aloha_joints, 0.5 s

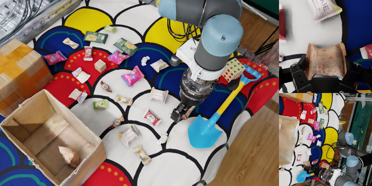R joints 20 -87 114 -116 -91 116, 403 259 18, 0 0 -100, -100 7 0, 77. Camera 784 327 744, -41 -28 -87, -62 79 4
[0.341, -1.522, 1.987, -2.026, -1.588, 2.016, 0.87]

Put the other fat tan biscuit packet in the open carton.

[0.331, -1.587, 1.809, -1.787, -1.587, 2.006, 0.88]
